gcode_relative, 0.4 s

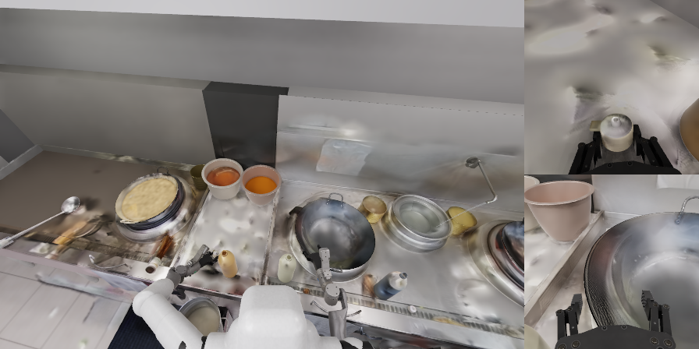R 468 -221 242, 95 16 -26, 17 -99 1, 72. L 506 339 29, 66 -54 -52, -62 -78 3, 35. Camera -52 33 1324, 70 2 -71, 3 -100 0

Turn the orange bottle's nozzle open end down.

T2 G91 G1 X0.9 Y-0.7 Z-8.7 A-1.3 B-3.4 C-1.5 S0.0
